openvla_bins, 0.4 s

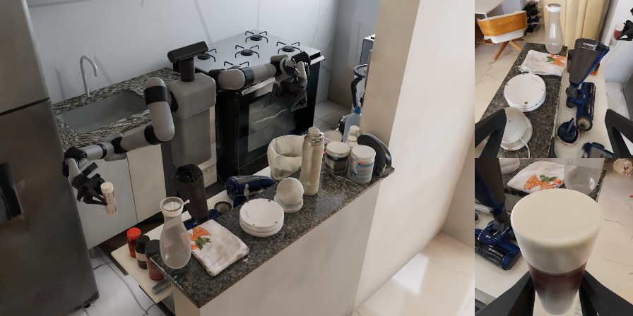R -451 145 1642, 85 51 -14, -43 50 -75, 35. L 160 -193 1717, -58 70 -42, -79 -35 51, 89. Camera 1284, 0 -83 -56

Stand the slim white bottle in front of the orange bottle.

129 157 156 128 132 129 0 128 128 128 128 128 128 254
